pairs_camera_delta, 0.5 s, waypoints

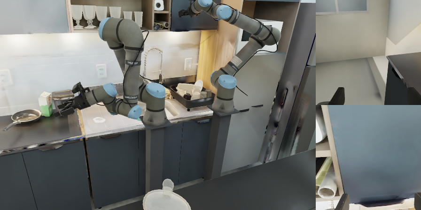R 205 -662 1688, -29 -7 96, 95 -11 28, 88. L -525 32 1174, -94 35 -3, -18 -42 89, 87. Camera 888, 3 -91 -42

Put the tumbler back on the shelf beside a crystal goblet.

R: position x=+1 y=-1 z=+0 | L: position x=-44 y=-41 z=+199 rotation rx=-0.7 ry=+26.1 rz=+11.8 grip=+1
